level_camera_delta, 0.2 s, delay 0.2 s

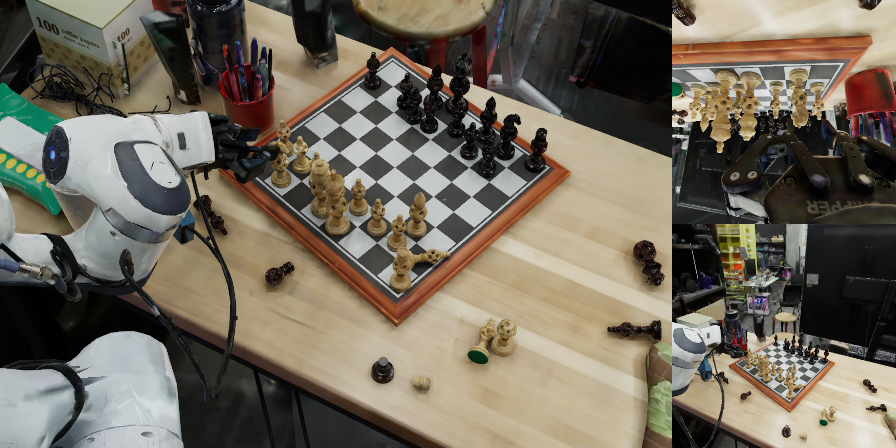R -120 1040 901, 64 56 53, -64 0 77, 42. Camera 1156, -1 81 59, 100 1 0

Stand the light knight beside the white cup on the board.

R481471474496501504499
